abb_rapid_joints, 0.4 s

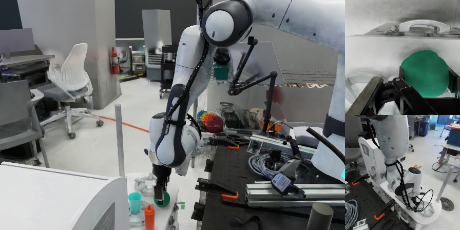R joints -8 72 -1 -102 5 174 -19, 533 -84 30, 0 1 -100, -11 99 1, 57. Camera 263 698 688, 26 -90 -36, -96 -28 0
MoveAbsJ [-7.8,71.7,-0.9,-101.6,4.9,173.6,-19.0], vmax, fine, tool0;
g_MoveTo 56.8;

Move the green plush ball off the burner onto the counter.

MoveAbsJ [-7.7,71.4,-1.1,-102.2,4.8,173.7,-19.1], vmax, fine, tool0;
g_MoveTo 17.0;
